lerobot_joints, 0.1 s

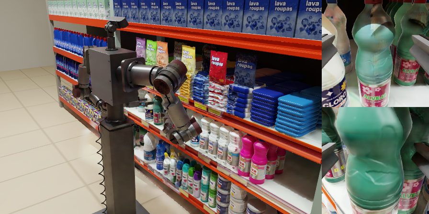R joints 116 -81 -146 -65 77 -20 -44, 402 14 170, 70 71 -9, 71 -71 -1, 82. L joints 97 86 -21 -81 92 82 -110, 359 236 204, 100 -5 -8, -5 -100 1, 81. Camera -766 -1443 892, 55 76 -34, 81 -59 0
{"right_j1.pos": 115.6, "right_j2.pos": -81.0, "right_j3.pos": -146.1, "right_j4.pos": -65.2, "right_j5.pos": 77.1, "right_j6.pos": -20.2, "right_j7.pos": -44.3, "right_grip.pos": 99, "left_j1.pos": 96.7, "left_j2.pos": 85.8, "left_j3.pos": -20.7, "left_j4.pos": -80.7, "left_j5.pos": 92.3, "left_j6.pos": 82.3, "left_j7.pos": -109.8, "left_grip.pos": 98}

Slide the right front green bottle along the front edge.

{"right_j1.pos": 116.0, "right_j2.pos": -81.4, "right_j3.pos": -146.2, "right_j4.pos": -64.7, "right_j5.pos": 77.2, "right_j6.pos": -20.2, "right_j7.pos": -44.0, "right_grip.pos": 100, "left_j1.pos": 96.8, "left_j2.pos": 85.6, "left_j3.pos": -20.6, "left_j4.pos": -80.9, "left_j5.pos": 92.1, "left_j6.pos": 82.0, "left_j7.pos": -109.7, "left_grip.pos": 99}
